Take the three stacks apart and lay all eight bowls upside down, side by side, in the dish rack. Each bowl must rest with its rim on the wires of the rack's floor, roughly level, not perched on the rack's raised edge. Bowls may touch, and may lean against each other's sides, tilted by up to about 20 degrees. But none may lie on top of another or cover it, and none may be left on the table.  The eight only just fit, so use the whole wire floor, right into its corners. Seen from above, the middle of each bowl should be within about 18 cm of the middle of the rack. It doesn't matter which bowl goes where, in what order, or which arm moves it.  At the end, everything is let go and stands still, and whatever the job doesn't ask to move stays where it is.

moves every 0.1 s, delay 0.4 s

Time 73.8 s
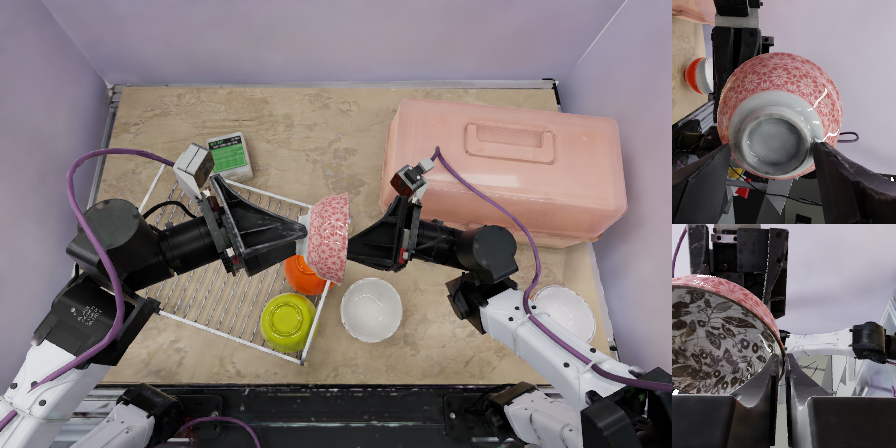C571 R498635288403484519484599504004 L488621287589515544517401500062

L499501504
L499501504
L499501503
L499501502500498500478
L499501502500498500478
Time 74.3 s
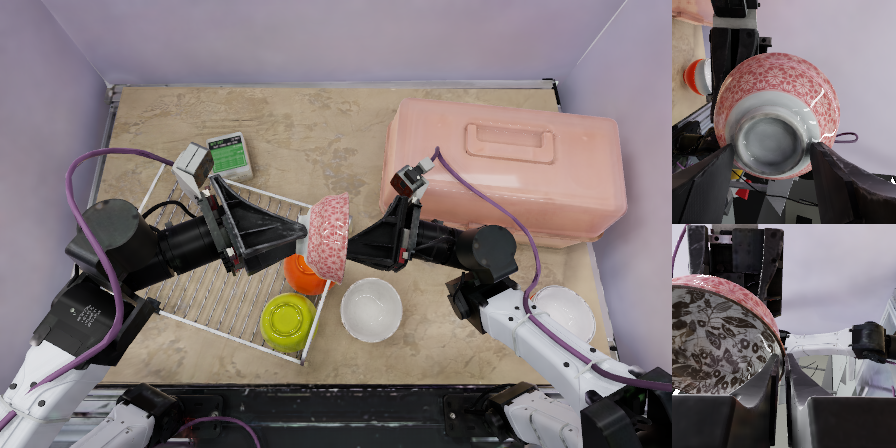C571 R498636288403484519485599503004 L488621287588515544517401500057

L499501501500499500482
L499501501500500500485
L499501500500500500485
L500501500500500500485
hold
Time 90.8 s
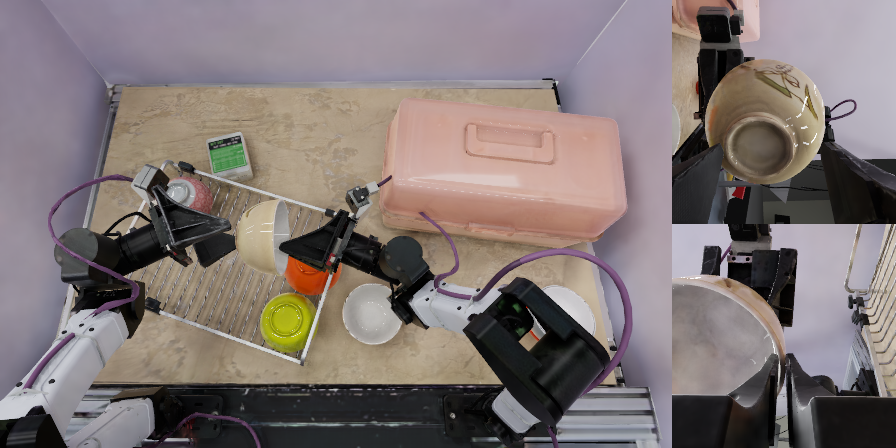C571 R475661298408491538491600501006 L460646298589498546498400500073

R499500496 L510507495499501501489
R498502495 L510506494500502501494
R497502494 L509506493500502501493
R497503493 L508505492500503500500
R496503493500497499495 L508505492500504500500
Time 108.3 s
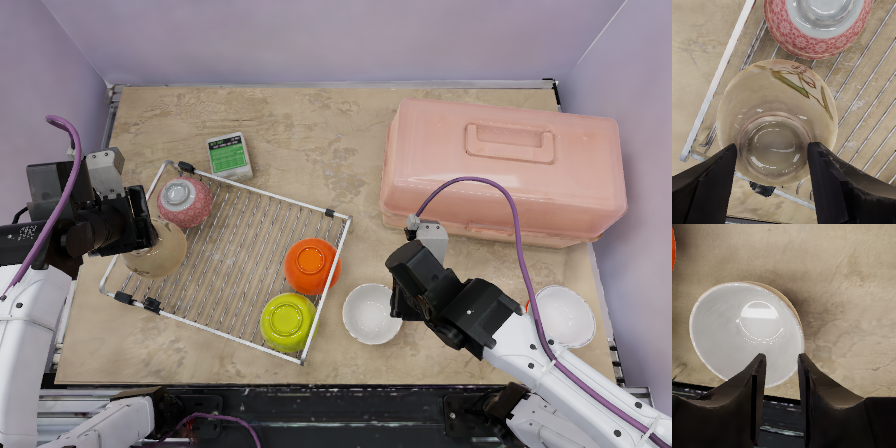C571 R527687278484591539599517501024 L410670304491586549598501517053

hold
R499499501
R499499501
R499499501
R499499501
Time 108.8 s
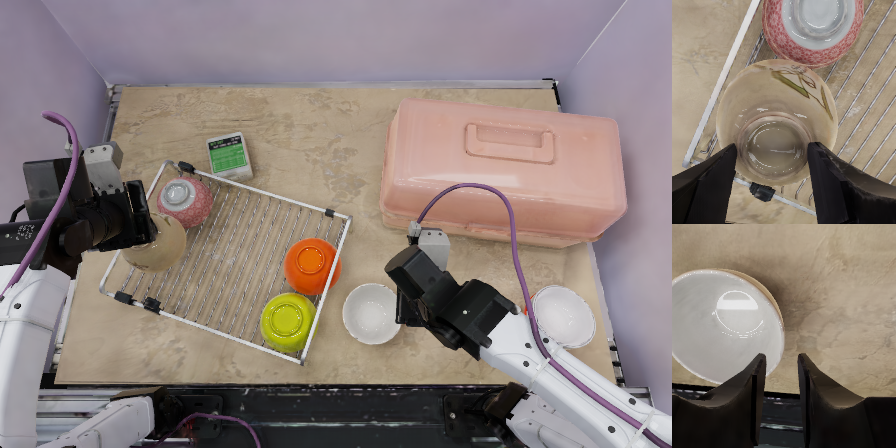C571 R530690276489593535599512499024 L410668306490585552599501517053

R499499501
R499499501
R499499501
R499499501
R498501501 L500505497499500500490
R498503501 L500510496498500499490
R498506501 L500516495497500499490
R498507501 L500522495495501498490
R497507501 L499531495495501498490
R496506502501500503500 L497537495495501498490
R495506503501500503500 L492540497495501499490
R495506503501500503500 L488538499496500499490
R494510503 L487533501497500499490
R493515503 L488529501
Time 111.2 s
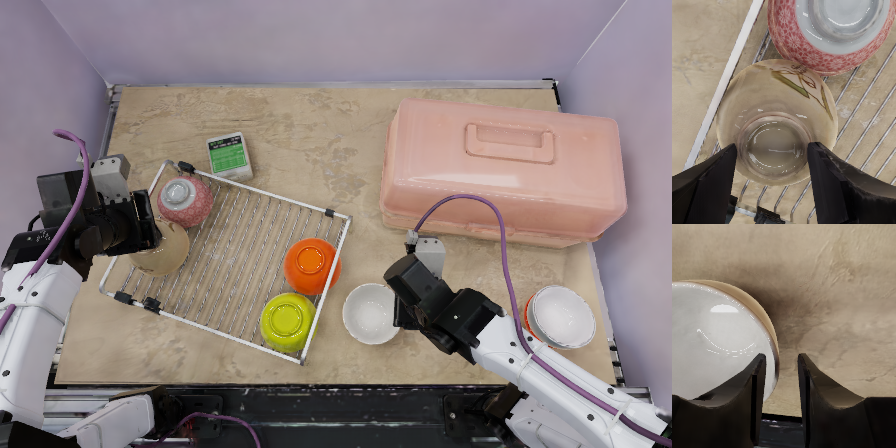C571 R530699276488592537599513500024 L407680307493585551599499515053

R497501499 L500505497
R498500499 L500505497
R499500499500500500481 L500503497498500500514
R500500499500500500481 L500502497498500500510
R500498499500500500490 L501496497498500500509
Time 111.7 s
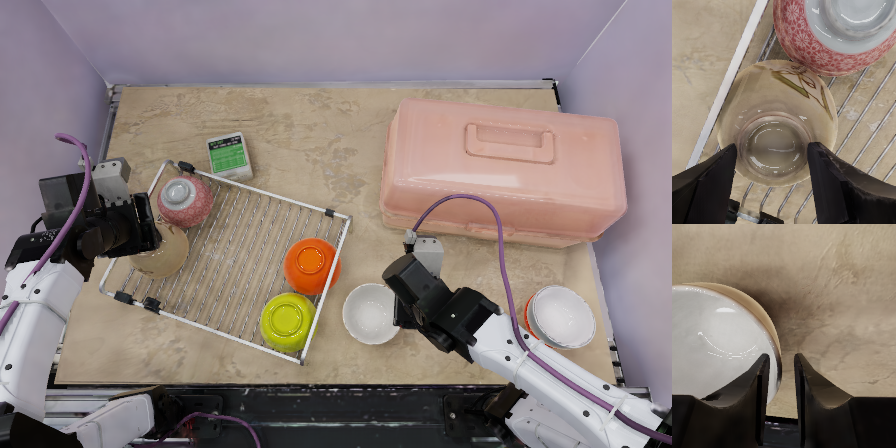C571 R529700276488592536599513499018 L406683307492586550599500516053

R501497500500500499495 L501491494497500499500
R501492499500500499495 L502483494497500499500
R501486499500500499495 L502474494497500499500
R500476500500500504495 L503467495500498496500
R500467501500499508495 L504464493503497492500
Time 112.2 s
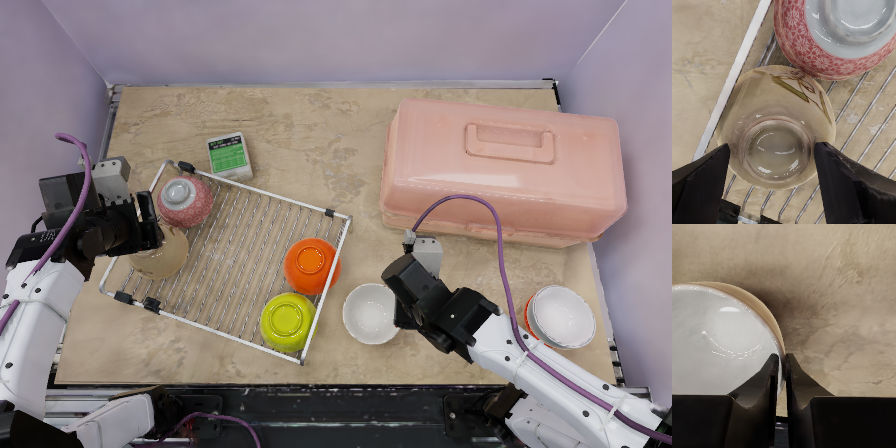C571 R528699276487592536599514499005 L405683307492585551599500516063

R496460504501499516495 L509466489506495485500
R489454510503499523495 L515464487510493479500
R481453516505498528495 L523461489513493475500
R474454517505496530495 L529463490514494472500
R468455518506495531495 L534469490513496470500
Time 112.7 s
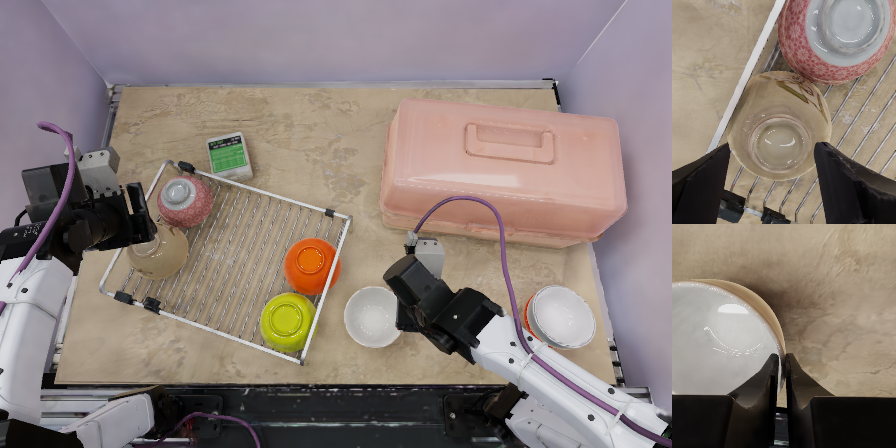C571 R530698274486593533599515498005 L404676308493584553599498517063

R463454520507495532495 L537475489512497469500
R460452522509495534495 L538477490511498468505
R459451523510496535495 L538475491511499467505
R458451524510497536495 L538473492511500466507
R458452523509497536495 L538474492510502466500
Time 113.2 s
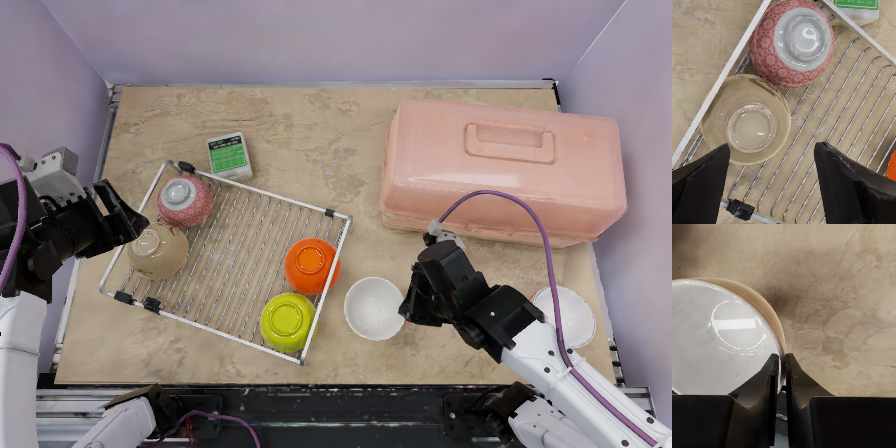C571 R527690276466589531592538494005 L408664306506573568593471523063

R457453521508497536495 L540474492510504466505
R457452521508497536495 L540473492509506466500
R456452522508497536495 L539473491508508466505
R456451522508497536495 L538471491507509466500
R456447522509497536495 L538472490506511466505
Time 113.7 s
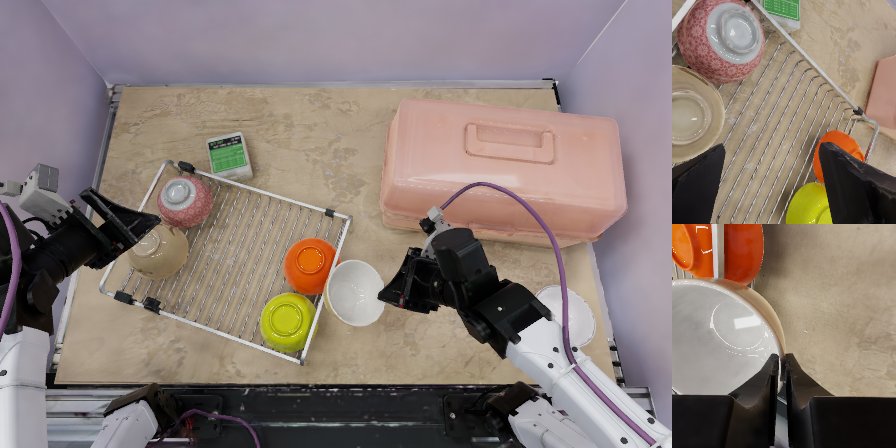C571 R517682281441573534576564495005 L417658304525557578578440519071

R456444523510497537495 L539472489505513467500
R454441521511497537495 L539472489504516468500
R453438519512496538495 L539471489503518469500
R454436517513497538495 L540472488501521471500
R457434517514497538495 L540475488499523472500
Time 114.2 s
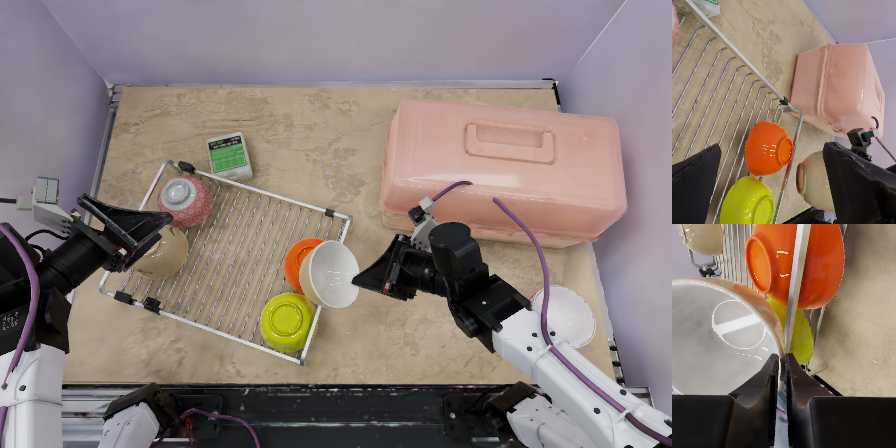C571 R505677287423553536553584492005 L428653303546536581552415508077

R469437513514498531495 L530480489498519479500
R473437511514498529495 L527484489497518483500
R477437510514499527495 L524484489497516486500
R476439510515499527495 L524488490496516487500
R478443511514500524495 L522492490495515489500
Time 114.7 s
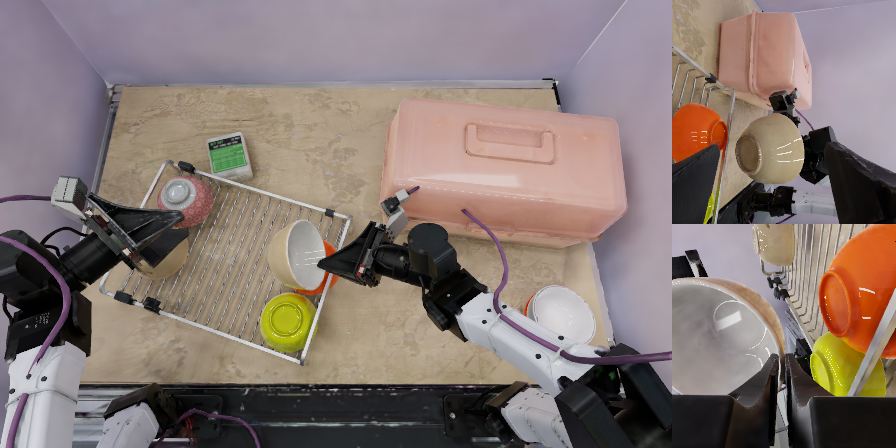C571 R490673293411528536526596491005 L439647302567514573523403498078

R485442512515501521495 L515493492495511492500
R487439512516502520495 L513494492495509494500
R488439512516503519495 L513496493495509495500
R487443511515503519495 L514498493494509495500
R487448511514502518495 L514500494493509495500
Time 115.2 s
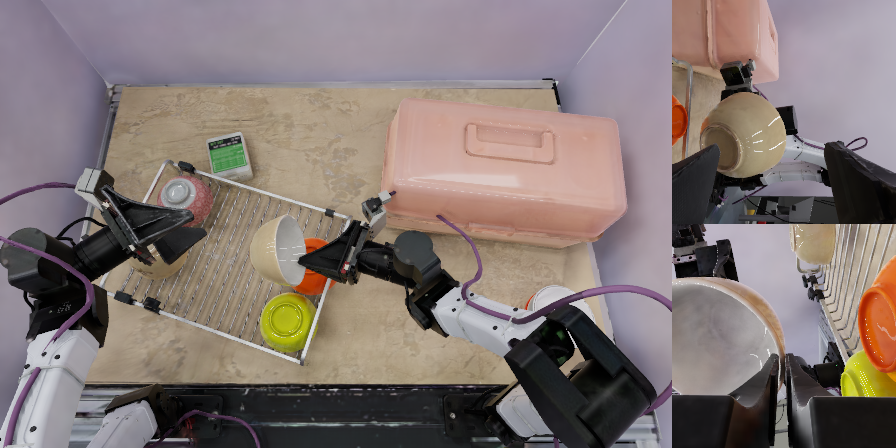C571 R482670294407513534510599489005 L446643301579504562509400496078

R488450511514502517495 L513499494494508495500
R489449512514503517495 L513499494494508495500
R491447510514503517495 L510500495494507496500
R494447509514503516495 L508501495494505497500
R496449509514502514495 L506501495494504497500
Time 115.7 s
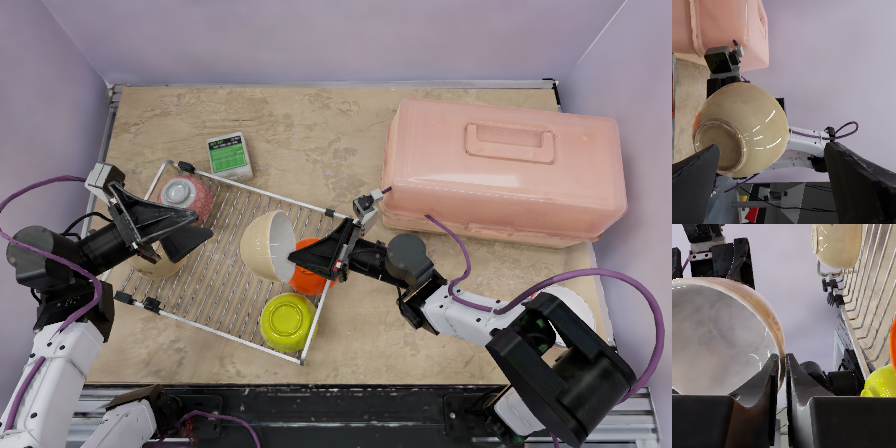C571 R478667295407505535502600491005 L449642300583502556505400496078

R498450509514502513495 L506501495494504498500
R498452509514502513495 L506501495494504498500
R498453508513502513495 L506502496494503498500
R499456507512502512495 L505502497494503498500
R501466505510502509495 L503501498495502498500
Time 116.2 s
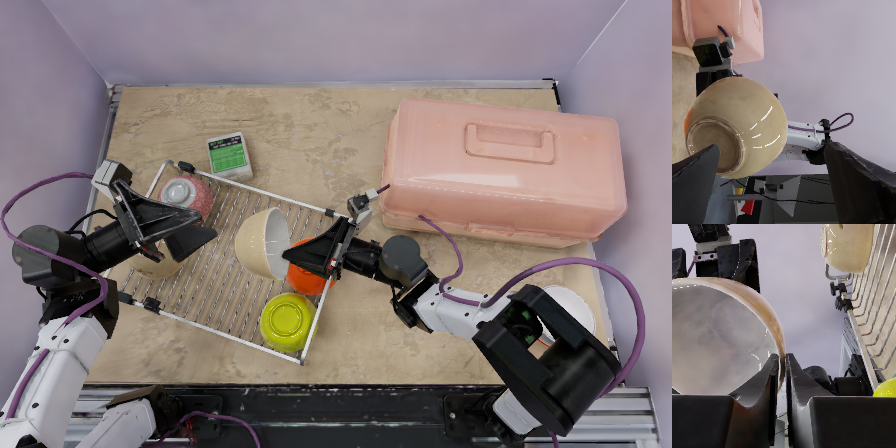C571 R476666295407502536499600492005 L450641300585500553503400496078

R502479502507502506495 L501501499496501499500
R503488500504501503495
R503492500502501502495
R502496500
R502497500 L500498500
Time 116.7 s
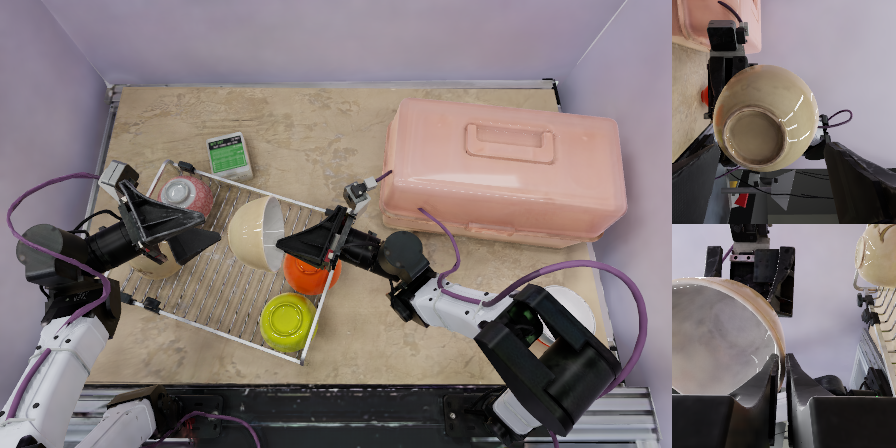C571 R474657297407490536490599501005 L451642299586501550501400500078

R501498500 L500497500
R501498500 L500497500
L500498501
L500498501
L500498500
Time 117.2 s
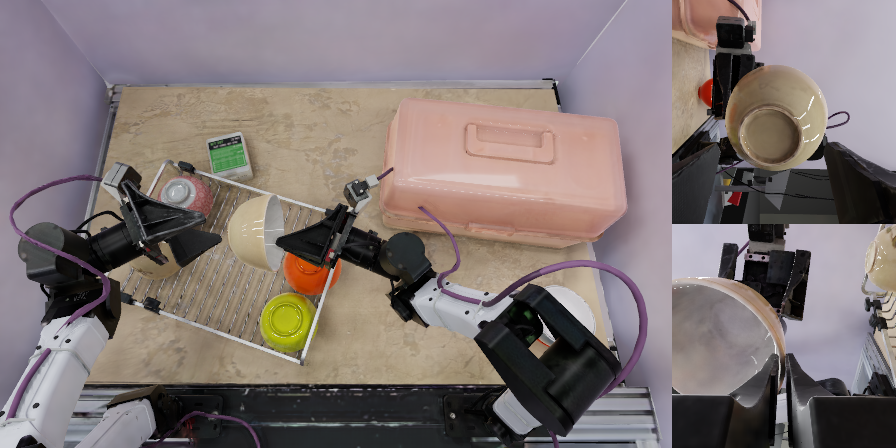C571 R475655298408487537488599503005 L452642298587502550500400503078

R500503500 L500497501
R500504500 L500498501
R500504500 L500498501
R500504500 L499498501
R500504500 L504496499
R500504500 L508494497502500501500
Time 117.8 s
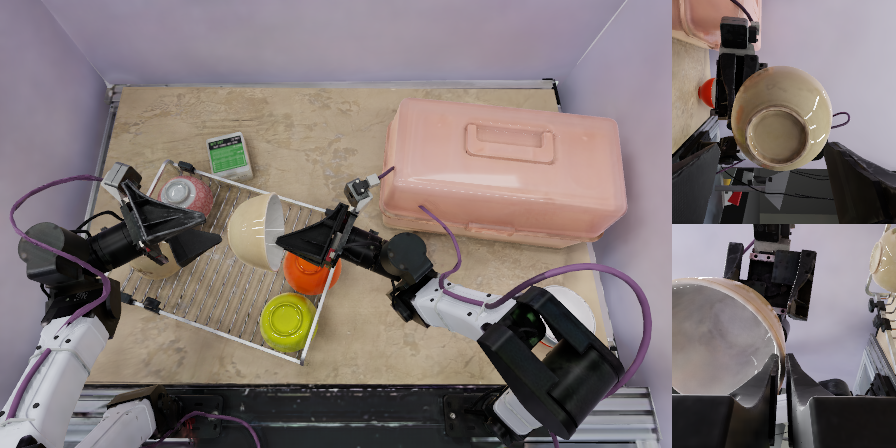C571 R475654297408486537487599504005 L452642298587502550500400503078

R500504499 L512495496
R500504500 L513495497501500502500
R500504500 L514498501
R500504500 L513501504499497501500
R499503499 L511503505498496500500
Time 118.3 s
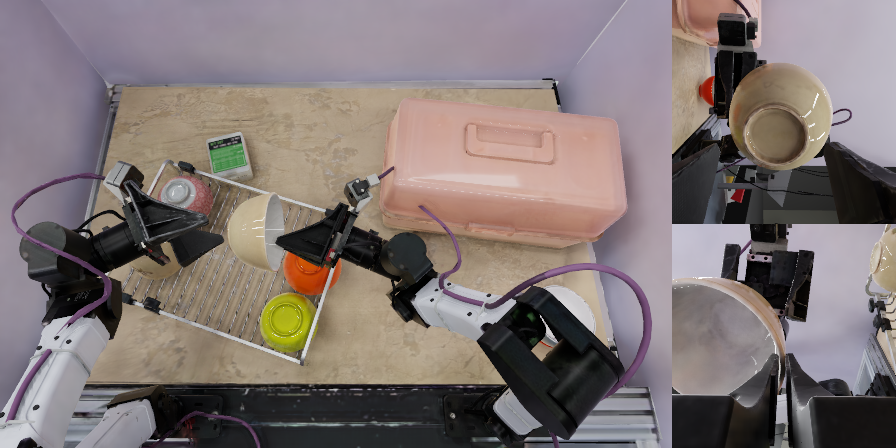C571 R475654297408486537487599504005 L453641297588501548501400501078

R500503500 L508503505498496500500
R500503500 L507503505498496500500
R500502500 L504502504499496500500
L503502504499496500500
L501502503499496500500
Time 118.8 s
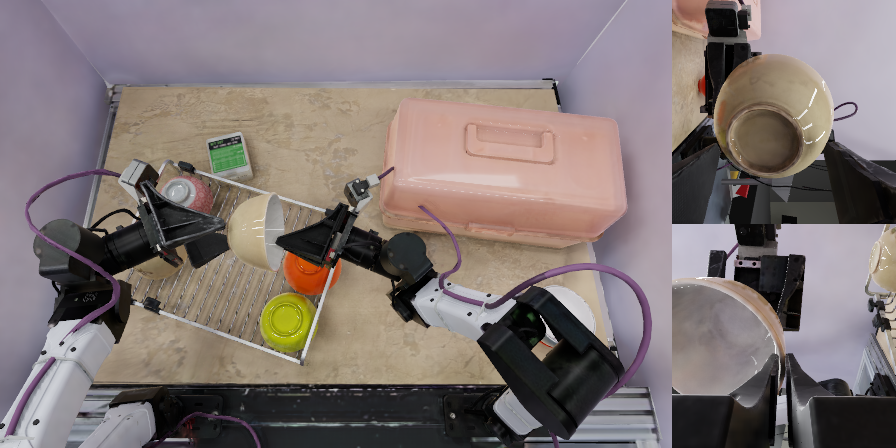C571 R475654297408487537487599504005 L459640296589502546503400499078

L503502503499497500494
L505502502499497499494
R500502499 L505502501499498499489
R499503498 L505501500499498499492
R498503496 L504501499499499499491
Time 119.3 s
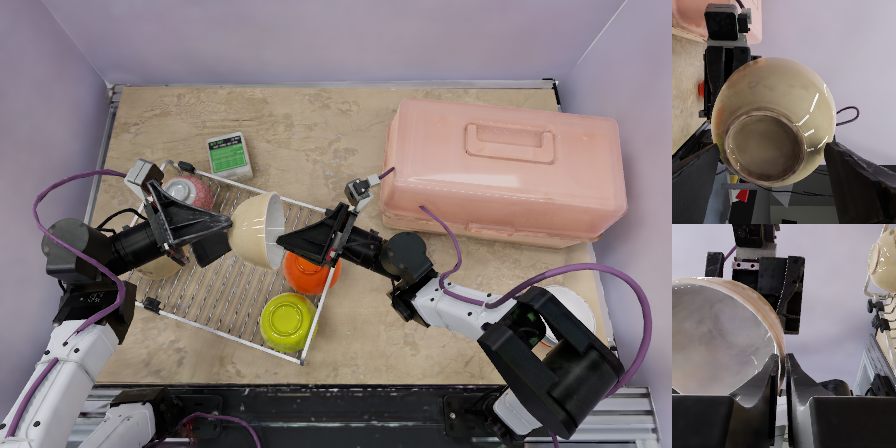C571 R475654298408487537487599503005 L461640297588502547503400499078

R498503496 L504501498499500499491
R498503496 L504501498
R498503496 L504501497
R498503496 L504501497
R498502496 L503501497
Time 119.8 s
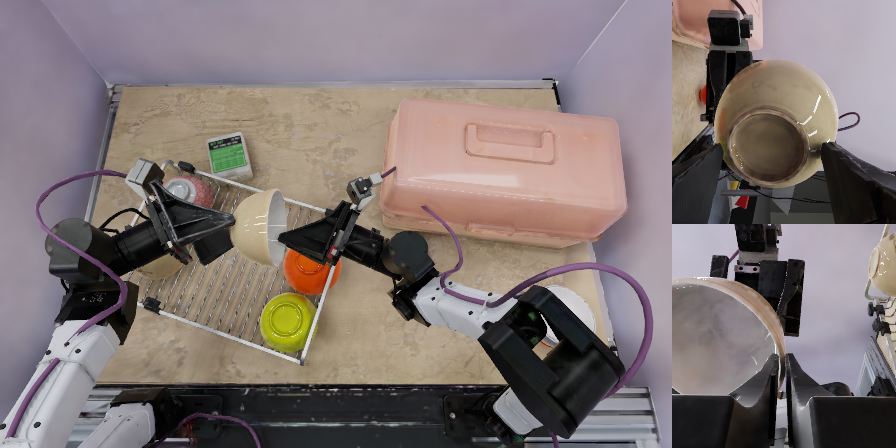C571 R476654299409486538487599503005 L462641298587502549503400499073

R497502495 L503502496
R497503495 L502502496499501500472
R497504495 L502503496499502500472
R496504494500498498495 L502503495499502500476
R496505494500498498495 L502504496499502500483
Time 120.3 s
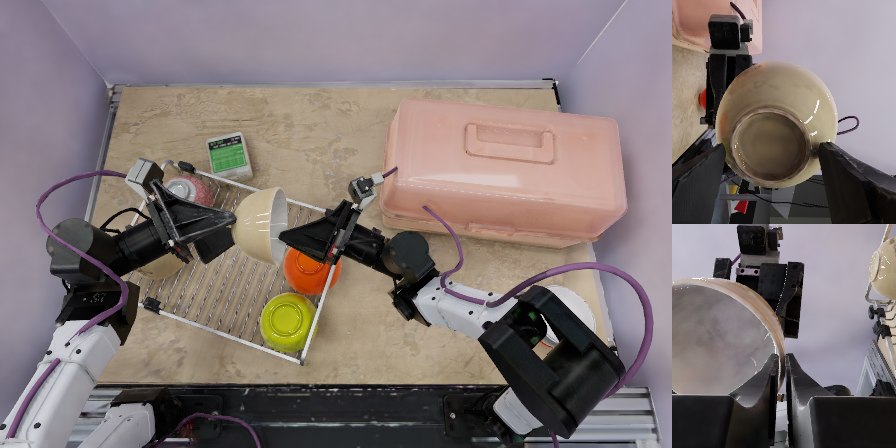C571 R476653299409486539486599503005 L462640299586502551503400499069

R496505495500498498495 L501504496499502500483
R496504495501498498495 L501503496499502500483
R496503495501498498495 L501502497
R496503496 L501502497
R496503496 L501502497
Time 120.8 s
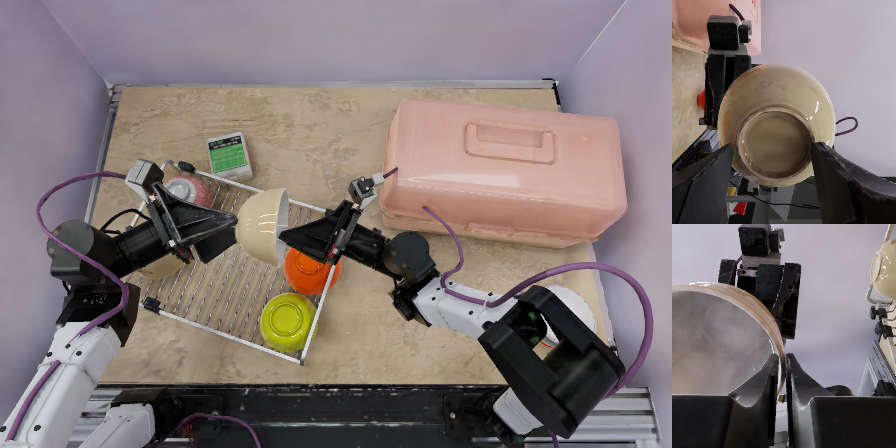C571 R476653299409485540485599503005 L462640298586502551502400499059

R496503495 L501502497
R496503495 L501502497
R496503495 L501502497
R496503496 L501502497
R496503496 L501502497
R496503495 L501502497
R496503495 L501502497
R496503495 L501502497
R496503496 L501502497
R496504495 L501502497
R496503495501498498514 L501502497
R496503496501498498514 L501502497
R496503496501498498513 L501502497
R502503503 L496499502
R506503511499503499500 L493498506501497500490
R505502511498503499500 L493498507501496500490
R505501509498503500500 L494498506501497500490
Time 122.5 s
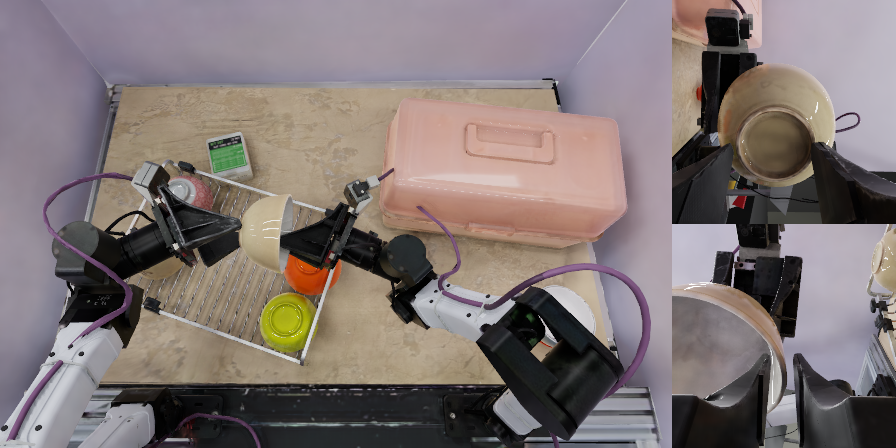C571 R474654296408486536486599504018 L464641296588502548502400501059

R508501507 L492498505
R511500503 L489497504
R521499500502504498500 L484497503502497502490
R529499497505506494500 L483496501503496504490
R539501492508510489500 L484496500504494507490
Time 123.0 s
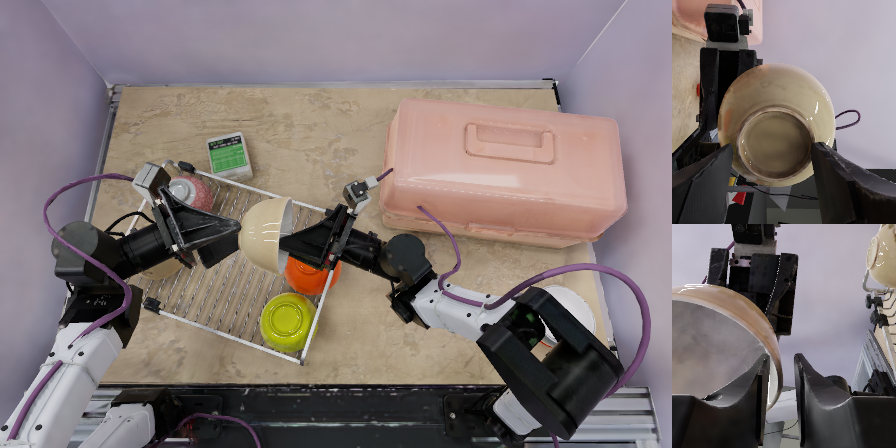C571 R475655297407487536488599504018 L463641296588503548502400501059

R543503492511512484500 L485494498506493510490
R545511492511514480500 L486493499507492513490
R545519494510515477500 L485493502507491515490
R544527497508516474500 L485496505506491516490
R544533498506516472500 L485500507504491517490
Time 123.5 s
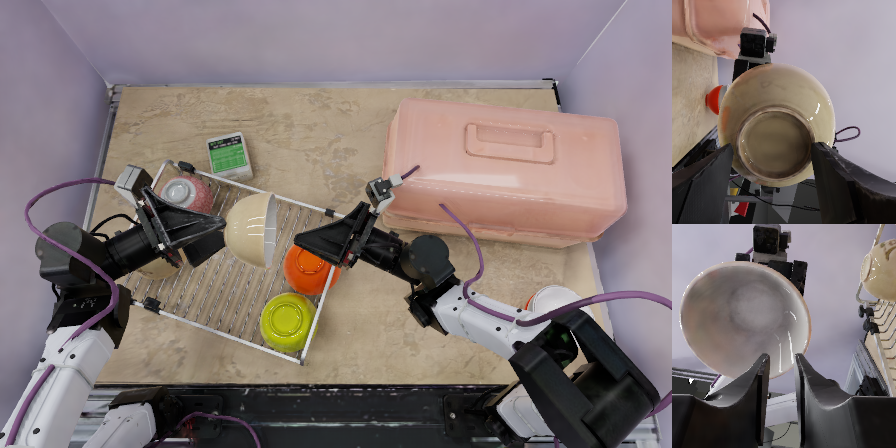C571 R484651297410488542492599511018 L457643298584506554505400502059

R545536498505516471500 L485502507503492517490
R546538498504515469500 L486502506503493518490
R546541498502514468500 L486502506504494518490
R546542497500514468500 L487501506504495519490
R545541497499513467500 L488501506504496519490
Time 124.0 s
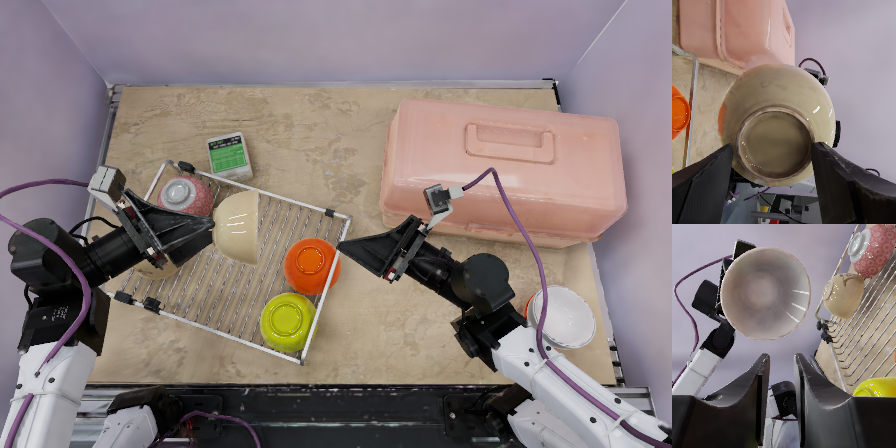C571 R502646293417495555516594531018 L452642299577515562522402497059

R545536497499512467500 L488501507503496520490
R546530497500510467500 L489502508502497520490
R546524497501509467500 L490503508502498520490
R547522496500507467500 L492503507501500520490
R546522494499506467500 L493503507502501519490
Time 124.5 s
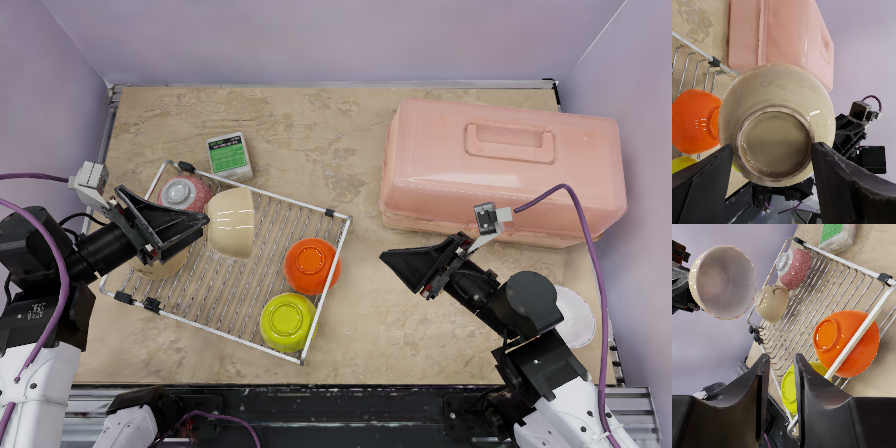C571 R519651291429513569549580536018 L447644301567529568541409498059

R546521494498504467500 L494502507502502519490
R545522493497503467500 L494502508502502520490
R545522492495502467500 L494501508502503520490
R545519492495501467500 L495500509502503520490
R545518492494499467500 L494501509502504520490
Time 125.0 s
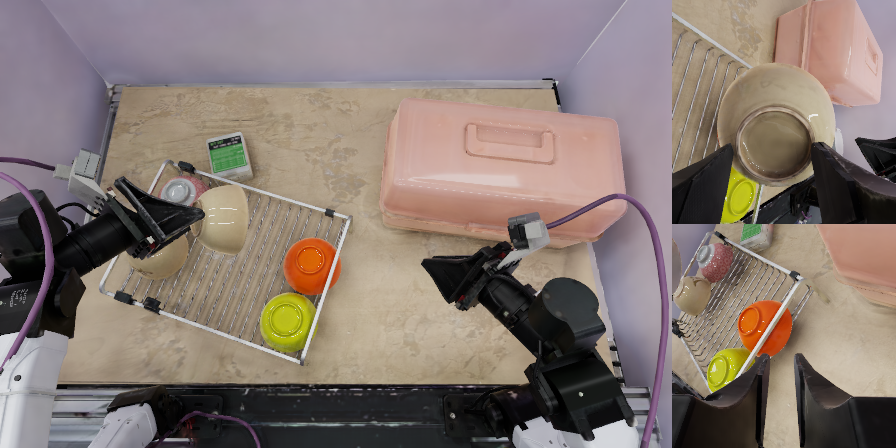C571 R536654289445530578577555533018 L442647304556544571560420502059

R546518492493498467500 L495501510502504519490
R546519493491496468500 L495502510501505519490
R545520493489495469500 L495502511501505519490
R544520493488493470500 L495501511501505519490
R543519493487491470500 L496501511502506519490
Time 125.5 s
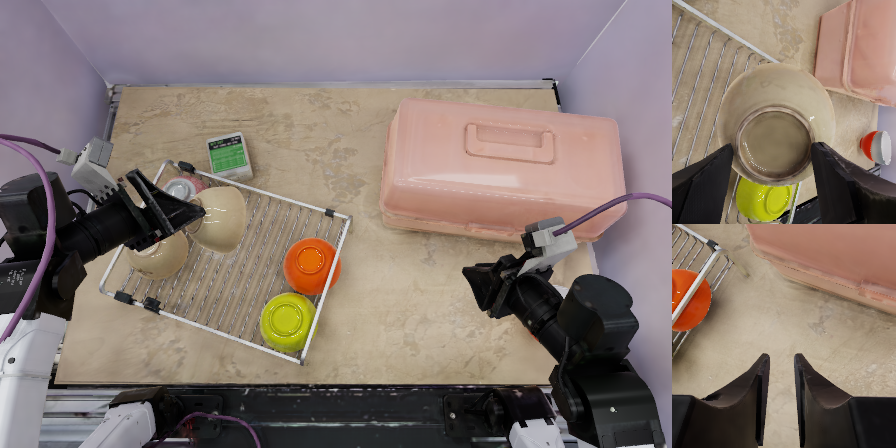C571 R553658287463548580593523529018 L439651307546557568576435502059

R543519493486490471500 L496502510502506519490
R543518493485489472500 L496503511501506519490
R544518493484487473500 L497504511501507519490
R544518493483486474500 L497504511501507519490
R544519493483485476500 L498504511501507519490
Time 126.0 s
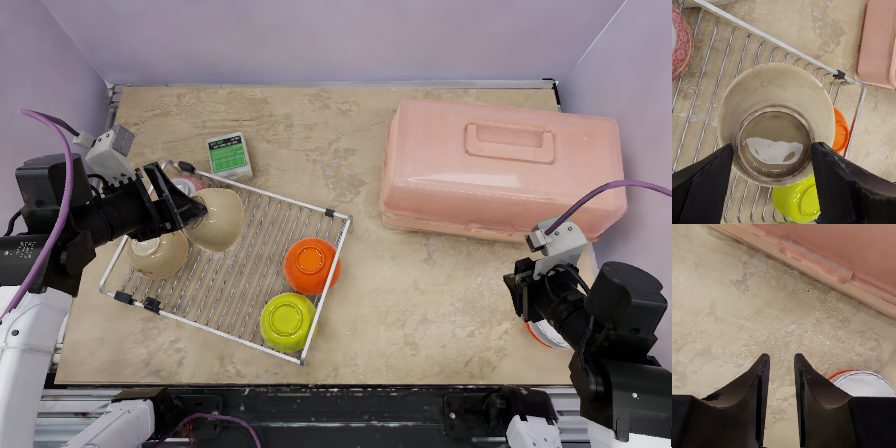C571 R570663285481565574594491532018 L437655310536568564588453501059

R543520493482484477500 L498505510500507519490
R543521494481482479500 L499505510500508519490
R540521495481482481500 L499505509500508518490
R529516497485485487500 L499501507501506514490
R523517498486487489500 L500500506502506512490
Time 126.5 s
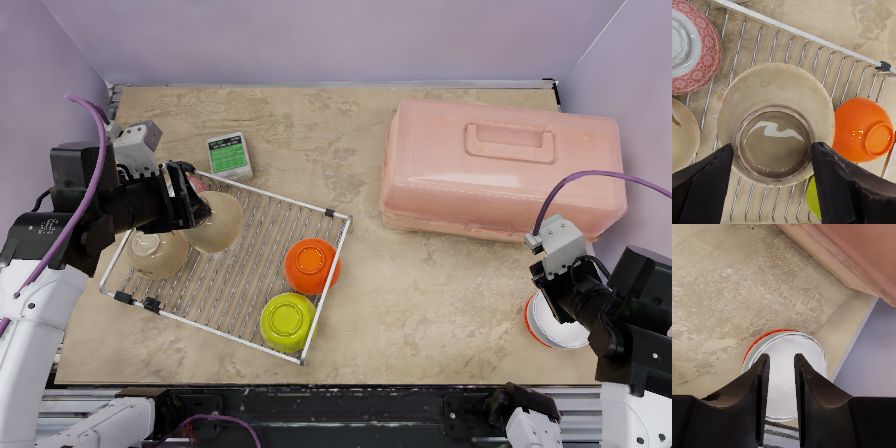C571 R587669283496580560584470546018 L436661312525577559596472495059

R518515498488488492500 L500498506502505511490
R517516499488490493500 L502498507502505510490
R516516499489491494500 L502498507501505509490
R513513500491493495500 L502496506502504507490
R510511500493495496500 L501495506502504507490
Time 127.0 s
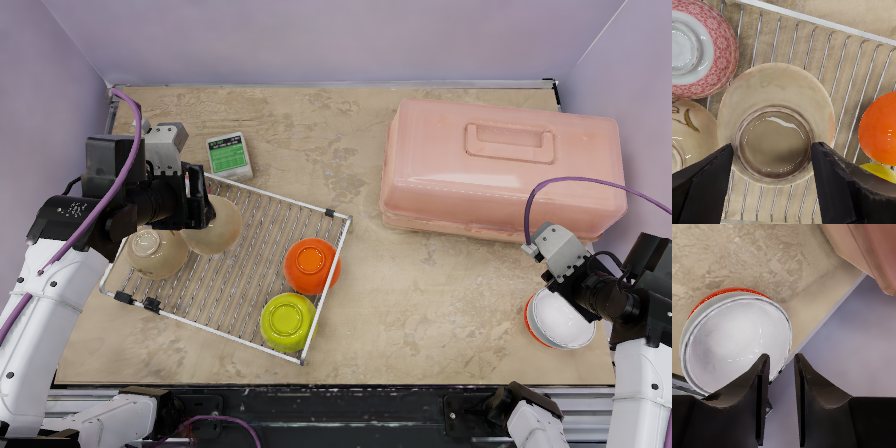C571 R599676282502589545568465565018 L436666314516582554599487490059

R508512501493496497500 L502495505503504506490
R507513502493496498500 L503497505502504506490
R506515502493496498500 L503498505502503506490
R505516502493496498500 L503500505501503506490
R504514501494497499500 L502499505502503505490
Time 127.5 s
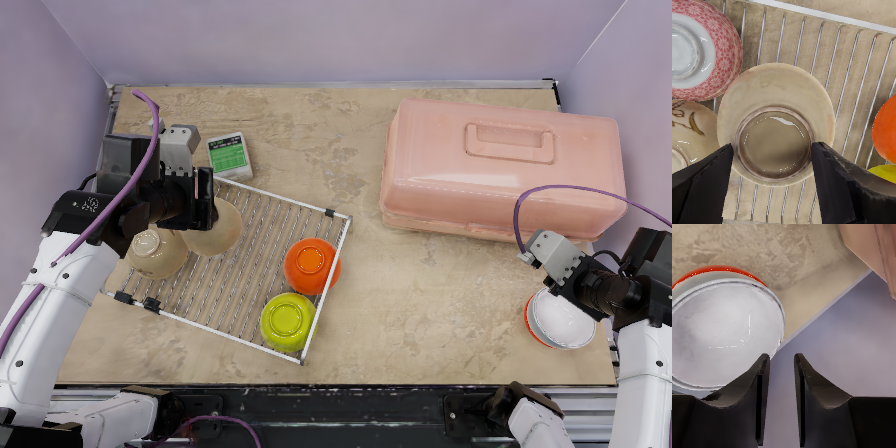C571 R604680281504593537558468575018 L437668314513584552599494486059

R502513499494499500500 L501497505502503504490
R500512498495499501500 L501495505503502504490
R500510498495500501500 L501495505503502503490
R499510498496500501500 L501495505503502503490
R499510498496501501500 L502495505503502503490
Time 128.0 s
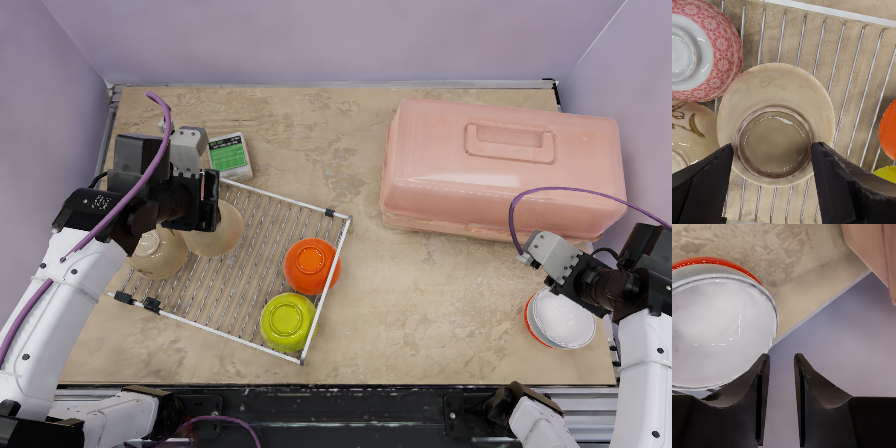C571 R606682282506594533553469579018 L437670314511585551599497484059

R499509498496501501500 L502495505502502502490
R498507498497500501500 L502495505
R498505498 L500495505
R498503498 L500495504
R498503498 L500496502
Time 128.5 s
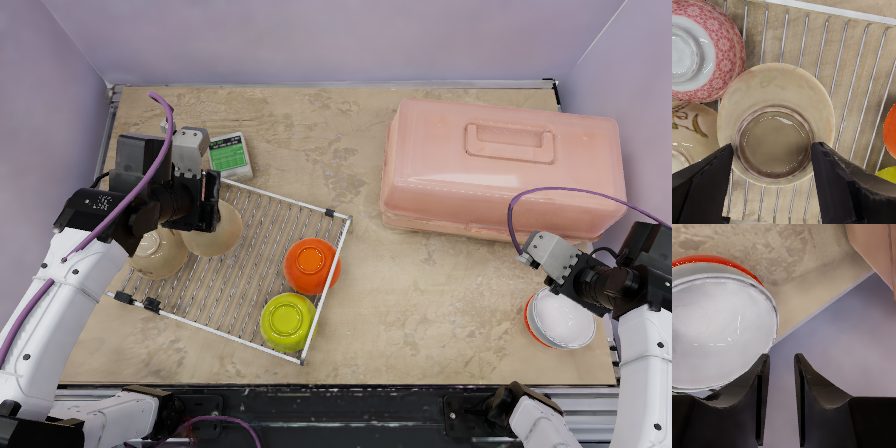C571 R606683282506595531553470580018 L437670314509585551599500483059

R498502498 L500498501
R499501498
hold
hold
R501505500501501501500 L499510497503500499490
